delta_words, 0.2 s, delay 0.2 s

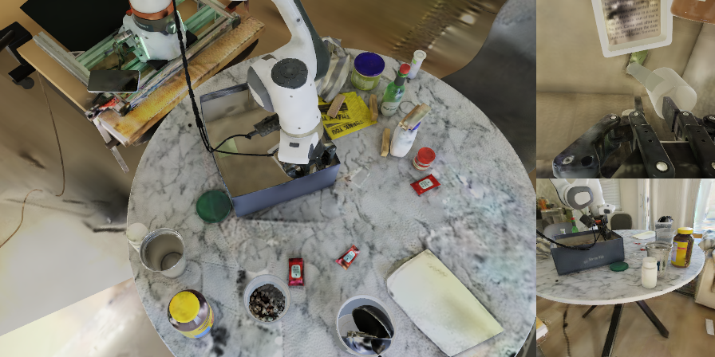R 116 933 482, 22 97 -13, 88 -14 46, 29. Camera 985, 0 89 45, 100 0 0

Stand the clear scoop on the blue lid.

R left 4 up 1 away 4 tipaway 0
